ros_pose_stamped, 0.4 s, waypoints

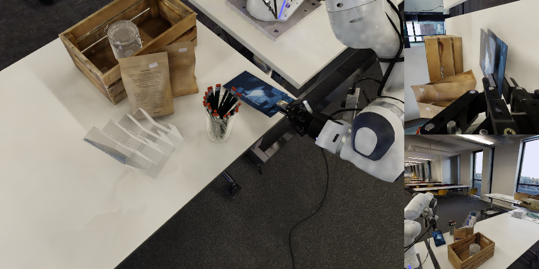R 299 326 70, -1 -94 -35, 1 35 -94, 14. Camera 789 527 827, -31 -34 -89, -74 67 1
pose: {position: {x: 0.2993, y: 0.3257, z: 0.0702}, orientation: {x: -0.006, y: -0.822, z: 0.569, w: 0.003}}
gripper: {position: 0.0139}

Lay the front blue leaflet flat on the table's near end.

pose: {position: {x: 0.2991, y: 0.3275, z: 0.0712}, orientation: {x: -0.004, y: -0.823, z: 0.568, w: 0.005}}
gripper: {position: 0.0138}
